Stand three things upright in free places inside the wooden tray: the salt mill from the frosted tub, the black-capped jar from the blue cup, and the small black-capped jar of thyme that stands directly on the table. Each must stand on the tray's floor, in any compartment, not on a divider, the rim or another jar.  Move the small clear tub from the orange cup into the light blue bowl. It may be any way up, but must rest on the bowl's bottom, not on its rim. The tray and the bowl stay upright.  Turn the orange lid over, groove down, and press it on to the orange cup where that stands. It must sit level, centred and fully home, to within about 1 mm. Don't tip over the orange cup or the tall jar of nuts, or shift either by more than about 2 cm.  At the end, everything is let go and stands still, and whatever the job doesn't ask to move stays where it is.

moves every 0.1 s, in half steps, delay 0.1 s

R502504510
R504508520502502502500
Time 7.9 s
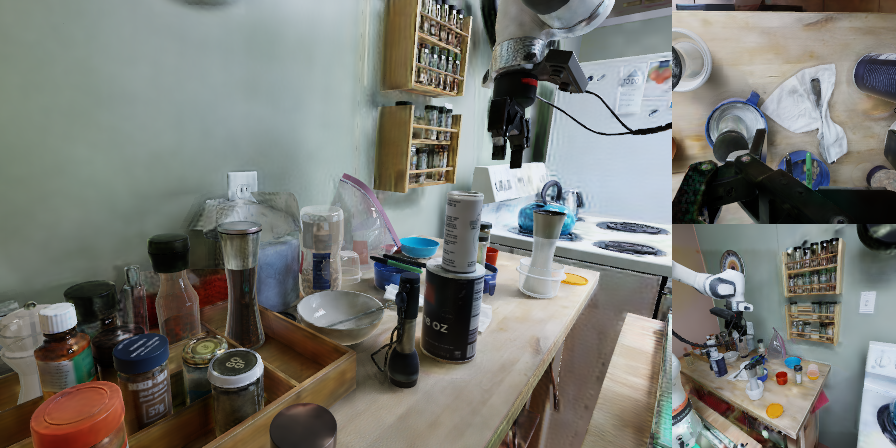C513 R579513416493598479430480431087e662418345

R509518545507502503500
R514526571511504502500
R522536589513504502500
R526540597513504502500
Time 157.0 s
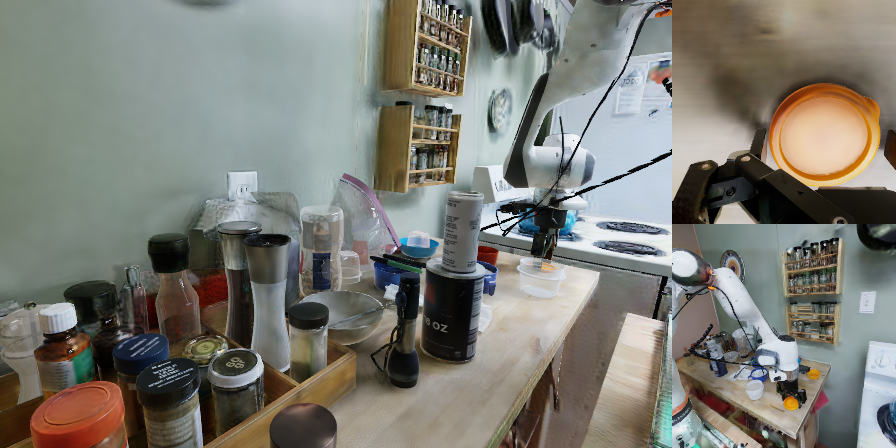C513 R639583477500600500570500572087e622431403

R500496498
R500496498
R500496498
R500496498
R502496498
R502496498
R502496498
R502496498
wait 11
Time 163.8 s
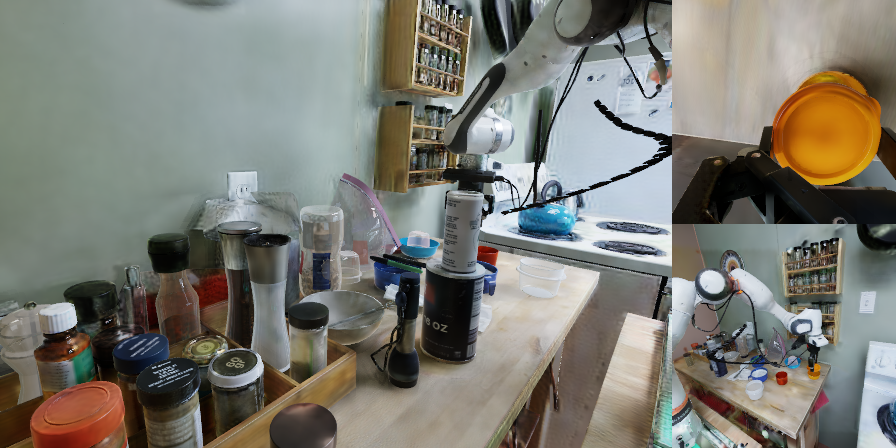C513 R602564521500600501417499556078e617443416

R482518520496484499490
R484518520496484499490
R487518517496488499490
R489520515496492499490
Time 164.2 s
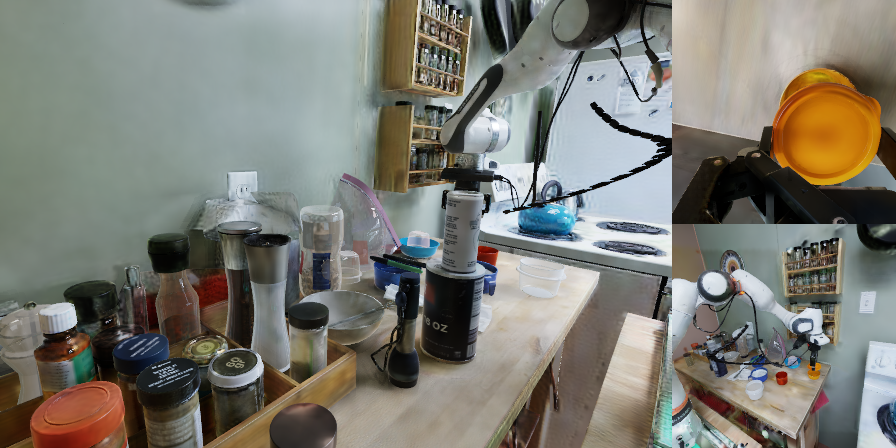C513 R601563523500600501414500551078e617444417

R490520510498494500490
R491520508
R491520506e490520512
R491520508e490520512
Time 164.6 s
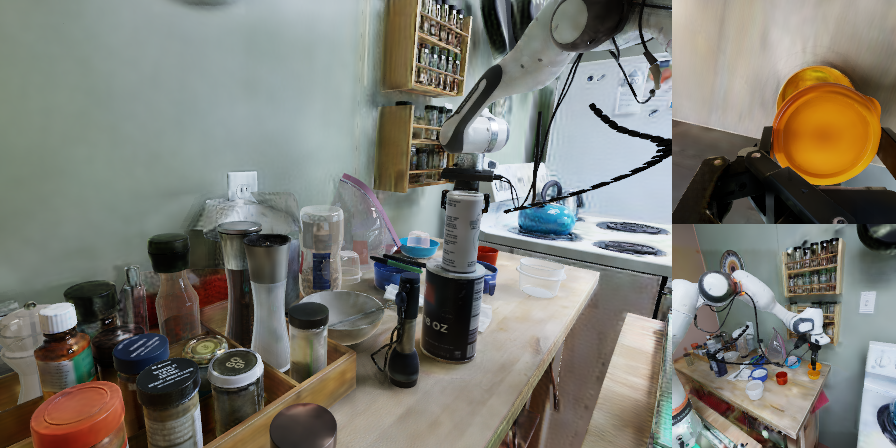C513 R600564523500600501413500549078e617445417

R491518506
R491514506
R493508504
R494500501
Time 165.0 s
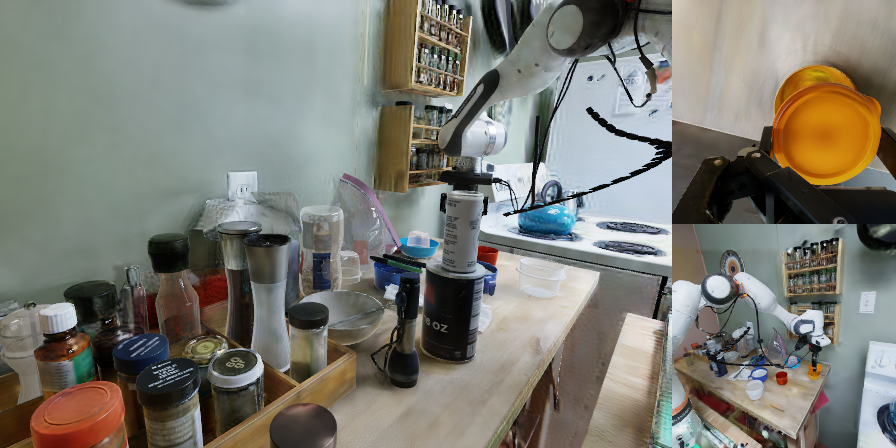C513 R600566524501600500412500548078e616447419

R496496499
R500494498
R502496498
R503498495
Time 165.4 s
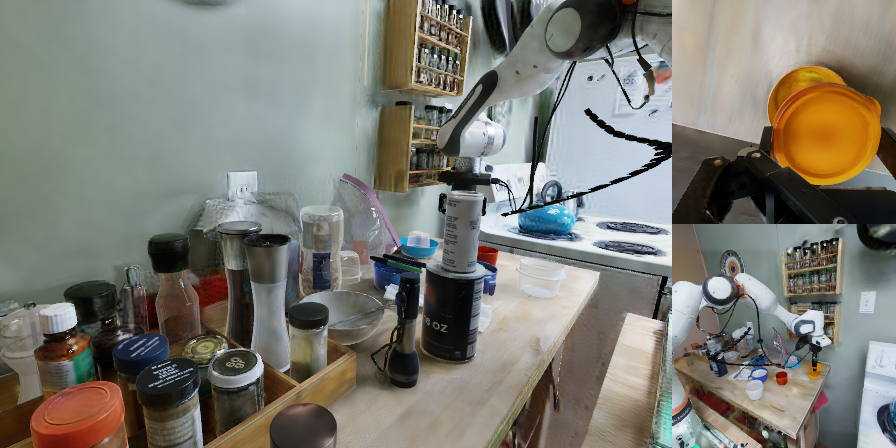C513 R599566525500600500412500548078e616448419

R503498495
R503498495
R501498496
R501500496
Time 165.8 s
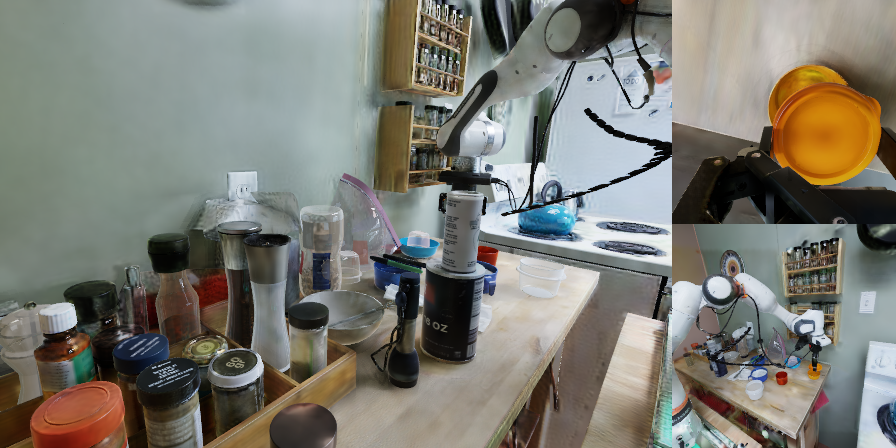C513 R599566525500600500412500548078e616448419

R501500496
R501500496
R501500496
R501500496
R501500496
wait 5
R499502496
R498508492
R500518488
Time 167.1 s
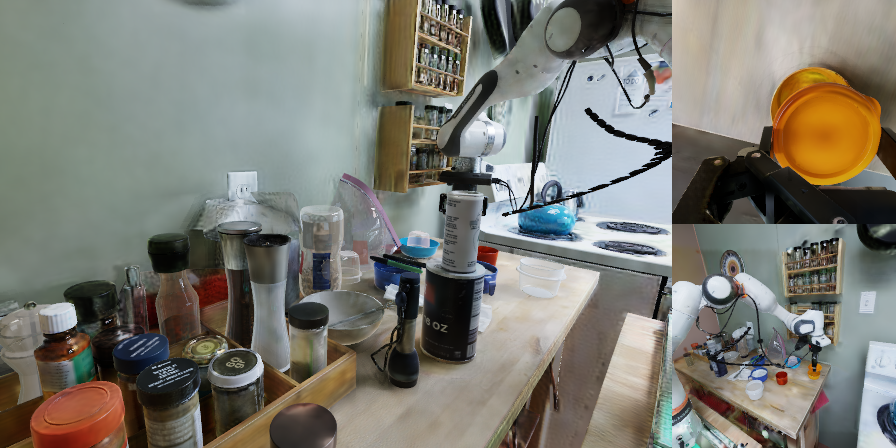C513 R599567524500600499412500548078e616447419

R498524490
R499522494
R498522500
R499522504
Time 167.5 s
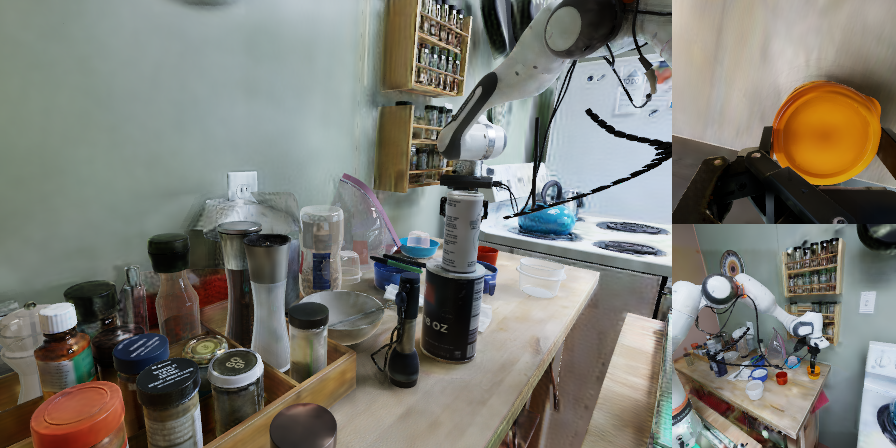C513 R600569521500600498413501549078e615447418

R498524509
R498522509
R496522511
R495524513
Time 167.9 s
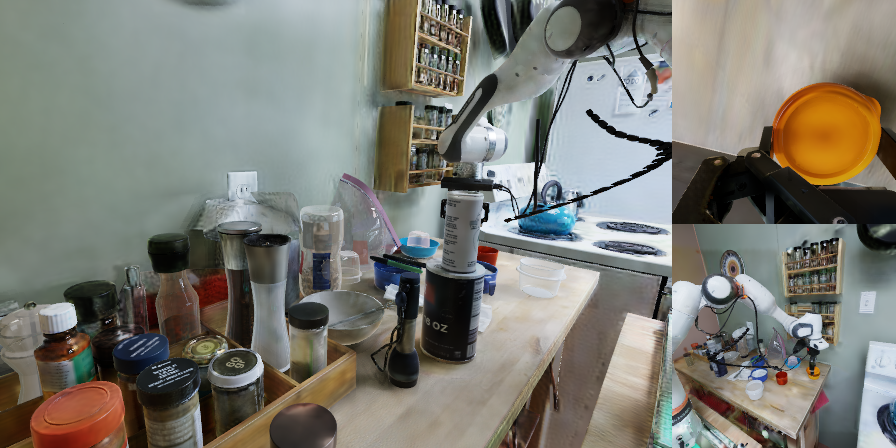C513 R600571520500600498413501549078e615447418

R495522513
R495520515
R493518516
R493516516
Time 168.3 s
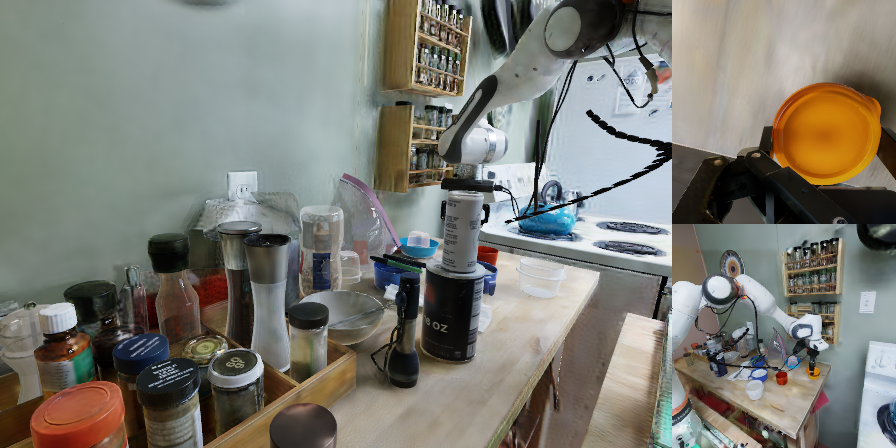C513 R600571520500600498413501549078e615448418

R493516516
R493516516
R495516513
R497512513
R498506511
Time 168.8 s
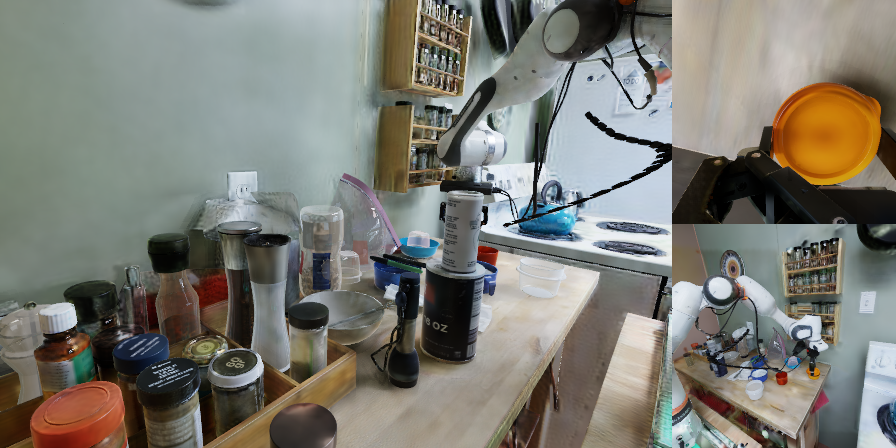C513 R599573521500600500412500548078e615448419

R500500510
R500496508
R501496506
hold
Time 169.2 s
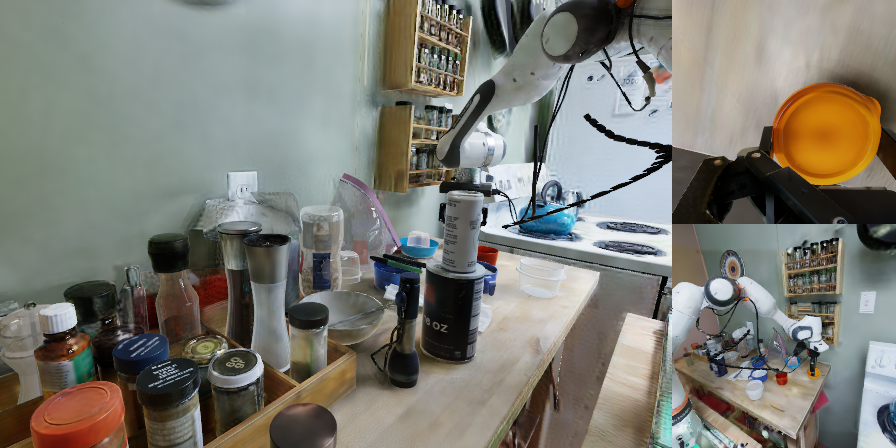C513 R599573522500600501412500548078e615449419

hold
hold
R499500496
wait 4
R500506498
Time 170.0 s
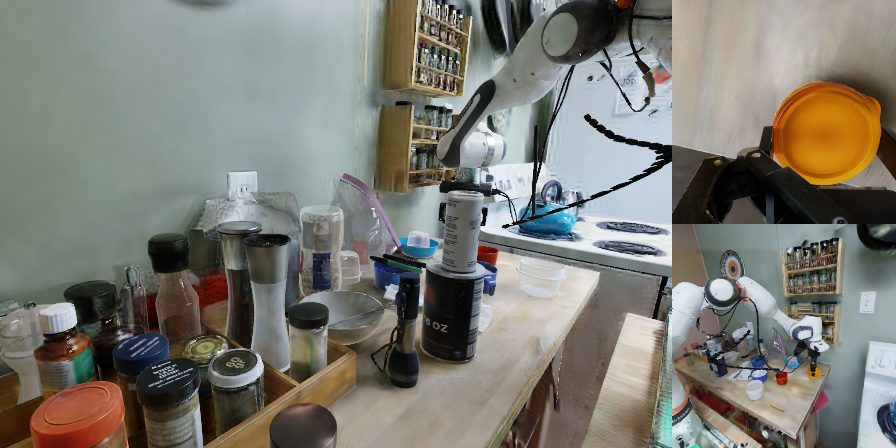C513 R599574522500600501412500548078e615449420

R500516498
R500520498
R500526500
R500530502
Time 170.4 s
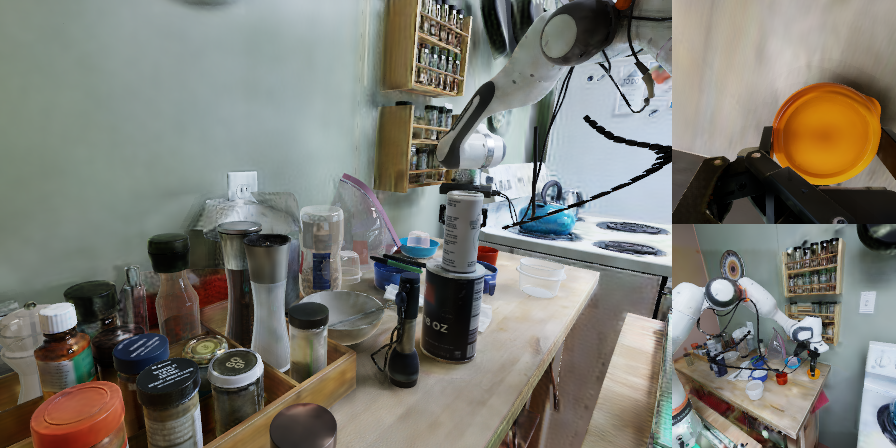C513 R599575522500600500412500548078e615450420

R500534502
R500542502
R501548504
R501550504
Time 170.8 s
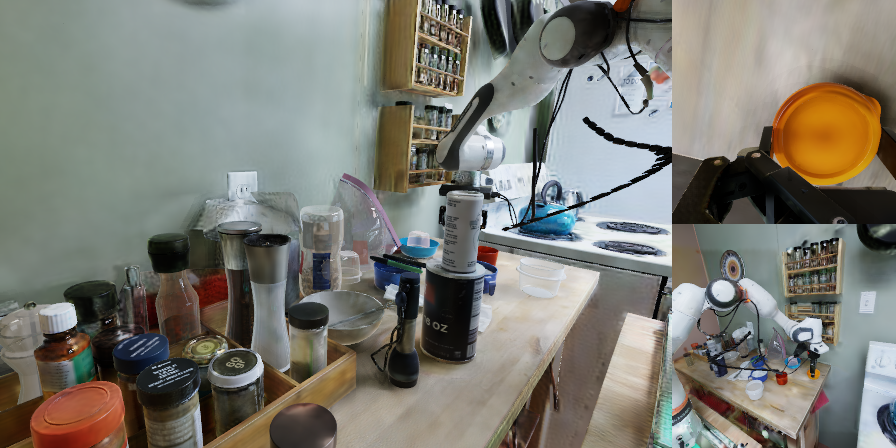C513 R599576522500600499413500549078e614450421

R501550504
R501550504
R501550504
R501550504
R501550504
R501550504
R501550504
R500500500500500500490
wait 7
R500500500500500500514
R500500500500500500510
R500500500500500500510
hold
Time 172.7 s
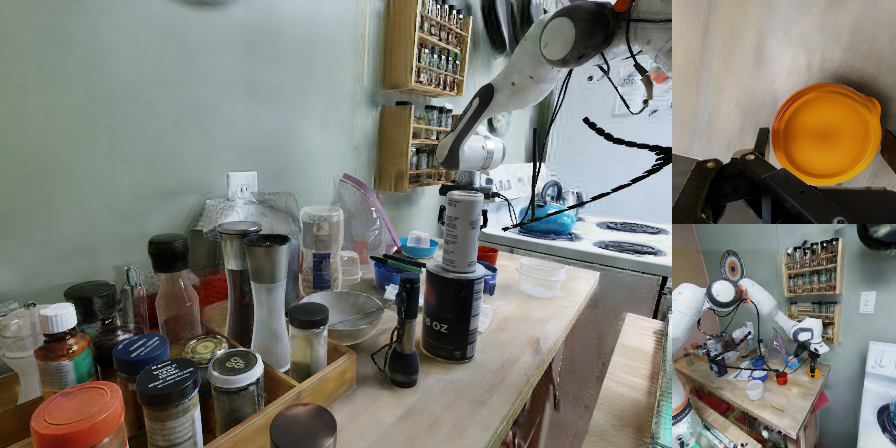C513 R599576522500600499413500549088e615451421

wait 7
R500492500
R500484500
R501460496
R504436491
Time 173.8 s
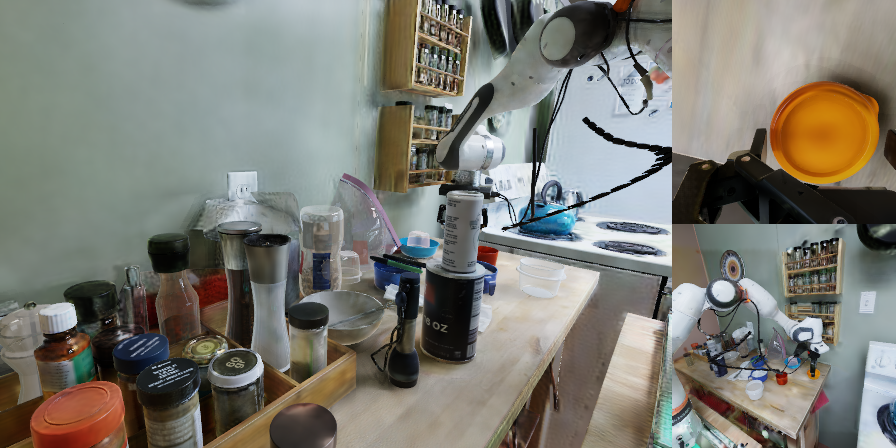C513 R599575522499600499412500548087e615450420

R509406476
R516384460
R521376445
R526376427
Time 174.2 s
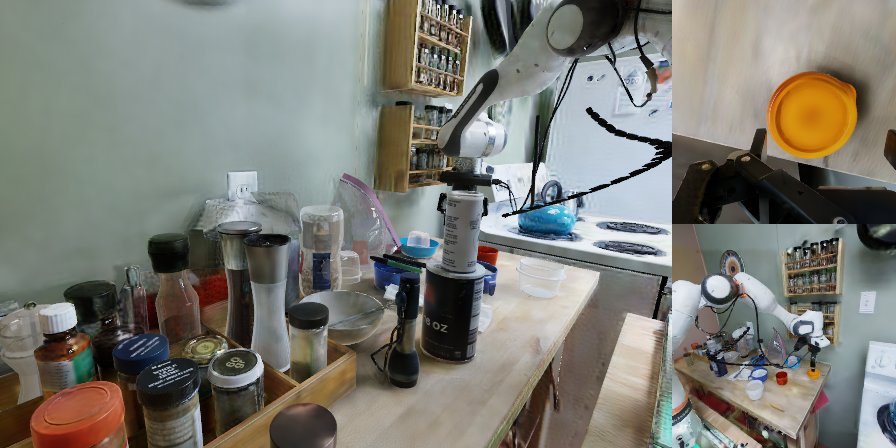C513 R598565523498600499413498548087e616445417

R526402425
R523428432
R519460445499502494500
R518484458499504494500
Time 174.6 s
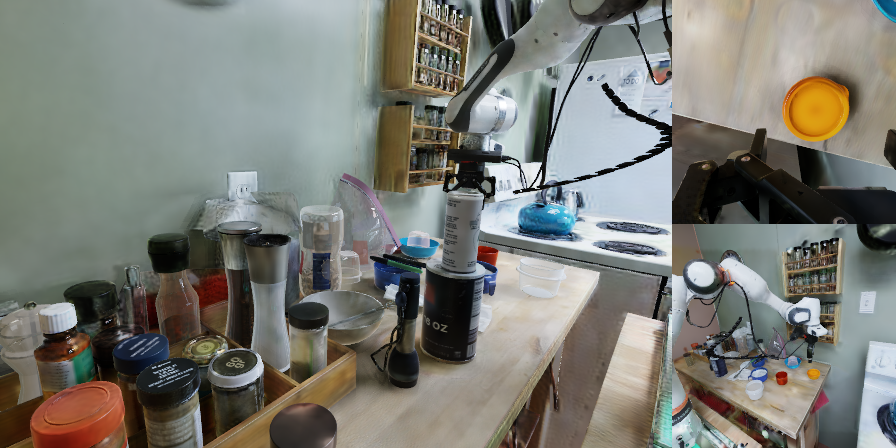C513 R600549516497600499412498547087e620436409

R516496468501504494500
R515500474501504494500
R514498477501504494500
R512496481503504493500
